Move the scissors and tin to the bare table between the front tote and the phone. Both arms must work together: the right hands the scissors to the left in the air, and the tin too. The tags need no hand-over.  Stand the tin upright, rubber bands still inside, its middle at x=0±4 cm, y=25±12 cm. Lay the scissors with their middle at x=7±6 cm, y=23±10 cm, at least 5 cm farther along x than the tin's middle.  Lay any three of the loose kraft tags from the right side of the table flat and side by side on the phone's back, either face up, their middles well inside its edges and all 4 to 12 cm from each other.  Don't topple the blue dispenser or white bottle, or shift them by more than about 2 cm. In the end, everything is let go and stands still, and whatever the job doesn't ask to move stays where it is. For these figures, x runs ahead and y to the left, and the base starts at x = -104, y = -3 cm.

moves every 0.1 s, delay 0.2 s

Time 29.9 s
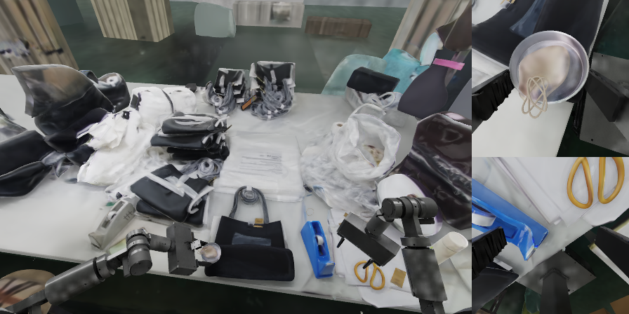C543 R612707339499600500568501427095e630667270 L471718345562576518529500404075e362663279 E500543

R547516492500489499500 L468527499500499501490
R537527494500490500500 L477524500
R521529495499494500500 L487521499
R508529497499497499500 L493519499
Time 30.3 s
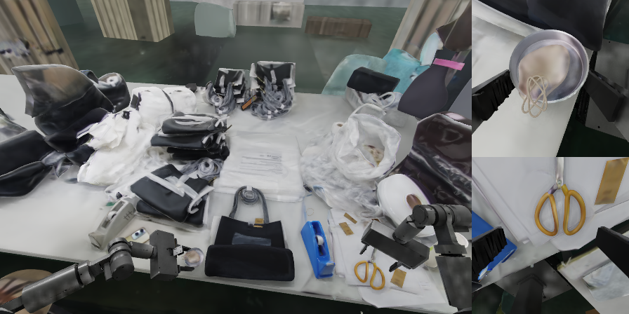C543 R634712336499600501581501441095e647665263 L455730344562576519530500405075e350662274 E500543

R502521498 L497516499
R500513498500499500500 L499514500
R500506499 L500507500
hold
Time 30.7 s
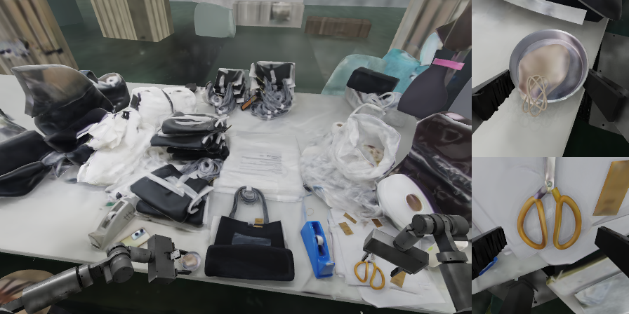C543 R638721336500600500583500445095e650665259 L452737344562576520530500405075e349662273 E500543

hold
hold
R499512498500500500460 L500500499500500500519
R497524496500500500460 L500500500500500500519
